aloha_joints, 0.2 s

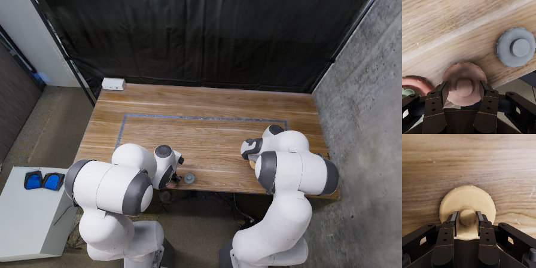R joints 0 15 -8 -143 6 158 127, 467 -326 38, 0 0 -100, 9 100 0, 26. L joints 11 2 -25 -165 2 167 -37, 335 159 38, 0 0 -100, -43 -90 0, 46. Camera -87 7 1215, 52 0 -86, 4 -100 2
[0.191, 0.030, -0.442, -2.884, 0.043, 2.910, -0.639, 0.54, 0.004, 0.269, -0.148, -2.488, 0.103, 2.757, 2.212, 0.30]

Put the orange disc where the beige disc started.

[0.188, 0.021, -0.441, -2.892, 0.041, 2.912, -0.638, 0.54, 0.002, 0.270, -0.146, -2.486, 0.103, 2.755, 2.212, 0.00]
